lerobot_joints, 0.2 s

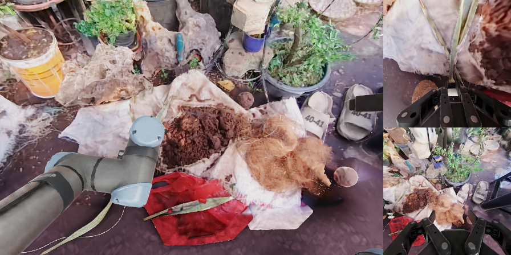R joints -72 -53 -111 -77 80 15, 376 -368 425, 50 -2 -87, -2 -100 1, 88. L joints -101 -96 -131 -44 107 -1, 394 171 47, 5 28 -96, -16 -94 -28, 24. Camera 169 4 761, 45 -4 -89, -5 -100 2
{"right_j1.pos": -72.4, "right_j2.pos": -53.1, "right_j3.pos": -111.4, "right_j4.pos": -77.1, "right_j5.pos": 80.5, "right_j6.pos": 15.5, "right_grip.pos": 100, "left_j1.pos": -100.5, "left_j2.pos": -95.5, "left_j3.pos": -131.0, "left_j4.pos": -43.6, "left_j5.pos": 106.8, "left_j6.pos": -0.9, "left_grip.pos": 28}

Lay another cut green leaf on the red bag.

{"right_j1.pos": -72.4, "right_j2.pos": -53.1, "right_j3.pos": -111.4, "right_j4.pos": -77.1, "right_j5.pos": 80.5, "right_j6.pos": 15.5, "right_grip.pos": 100, "left_j1.pos": -100.4, "left_j2.pos": -95.8, "left_j3.pos": -131.1, "left_j4.pos": -43.2, "left_j5.pos": 106.7, "left_j6.pos": -0.7, "left_grip.pos": 27}
